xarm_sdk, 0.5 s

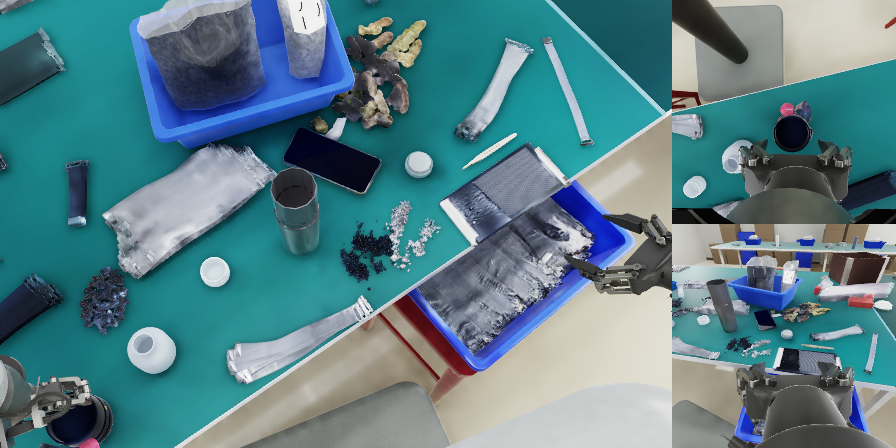R 302 -458 192, 75 30 -59, 39 -92 2, 89. L 357 329 122, 0 0 -100, 0 100 0, 89. Camera 118 4 1064, 36 -14 -92, -37 -93 0
right.set_servo_cartesian([301.6, -457.8, 192.4, 178.2, -54.1, 24.3])
right.set_gripper_position(850)
left.set_servo_cartesian([357.3, 328.7, 122.0, 180.0, 0.0, 180.0])
left.set_gripper_position(846)

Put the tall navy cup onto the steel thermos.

left.set_servo_cartesian([356.6, 327.8, 71.1, 180.0, -0.1, 180.0])
left.set_gripper_position(848)
